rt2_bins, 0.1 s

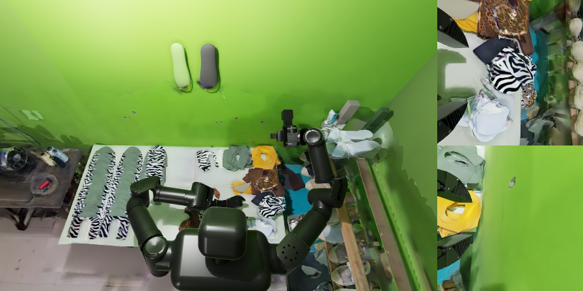R 624 -298 279, 56 5 -83, 9 -100 0, 52. L 273 -134 76, 14 -76 -64, -99 -12 -8, 82. Camera -91 15 1328, 52 1 -85, 3 -100 1

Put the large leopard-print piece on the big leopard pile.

0 128 128 128 128 128 128 112 122 150 125 132 129 137 17
